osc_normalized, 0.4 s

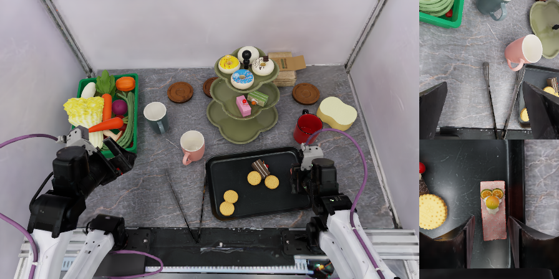R 202 -280 33, 73 11 -68, 14 -99 -1, 41. L 176 267 230, 83 -8 -55, 22 -87 45, 92. Camera -167 -26 940, 50 5 -86, 2 -100 -5

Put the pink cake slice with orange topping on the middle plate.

[-0.002, 0.001, -0.001, 0.000, 0.001, -0.002, 0.20, 0.000, 0.000, 0.000, 0.000, 0.000, 0.000, -0.99]
